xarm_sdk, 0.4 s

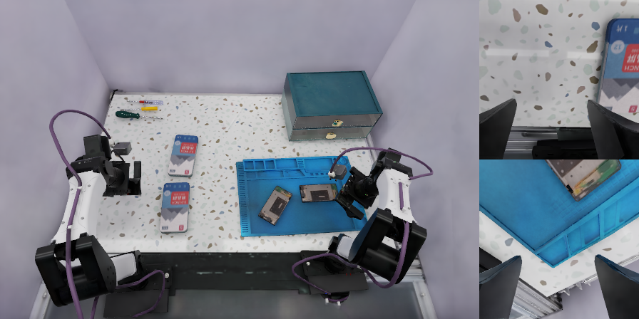R 169 -399 88, 20 18 -96, 78 -63 4, 85. L 244 342 128, 36 -2 -93, -4 -100 0, 80. Camera -158 30 957, 51 -6 -86, -8 -100 2
right.set_servo_cartesian([169.0, -399.0, 88.3, 177.4, -15.2, 51.9])
right.set_gripper_position(834)
left.set_servo_cartesian([243.6, 342.1, 128.2, 180.0, -21.4, -2.4])
left.set_gripper_position(783)

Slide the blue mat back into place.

right.set_servo_cartesian([190.5, -401.2, 132.5, 180.5, -19.3, 29.6])
right.set_gripper_position(842)
left.set_servo_cartesian([243.7, 342.1, 128.2, 180.0, -21.4, -2.4])
left.set_gripper_position(778)
